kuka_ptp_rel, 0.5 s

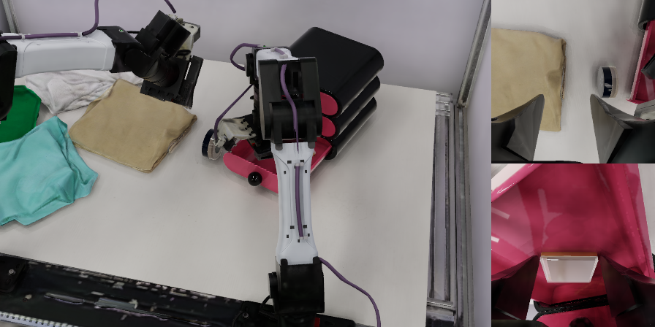R joints 18 127 98 -61 1 -109, 425 -202 32, 1 1 -100, 80 60 1, 79. L joints -40 113 93 -30 -20 -21, 414 19 145, 68 -13 -72, -20 -98 -1, 55. Camera -659 -363 1048, 70 15 -70, 21 -98 0

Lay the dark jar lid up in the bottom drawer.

R: PTP_REL {A1 0.26, A2 -15.36, A3 -4.91, A4 -8.52, A5 -6.90, A6 0.54}
R: GRIP(84.3)
L: PTP_REL {A1 -0.46, A2 0.39, A3 0.44, A4 -0.15, A5 -0.18, A6 -0.53}
L: GRIP(54.9)
